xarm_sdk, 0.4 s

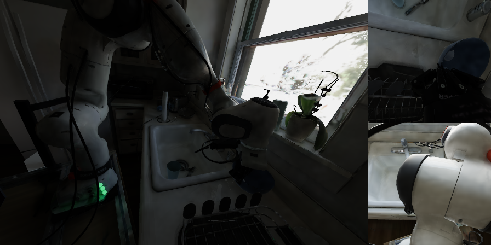R 480 -369 102, 16 -2 -99, 98 -15 16, 4. Camera 61 -490 498, 56 72 -42, 82 -57 11
arm.set_servo_cartesian([479.6, -368.5, 101.9, 171.0, -0.4, 81.6])
arm.set_gripper_position(36)

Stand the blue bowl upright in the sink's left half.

arm.set_servo_cartesian([474.3, -260.1, 111.0, 167.7, -0.2, 89.4])
arm.set_gripper_position(2)
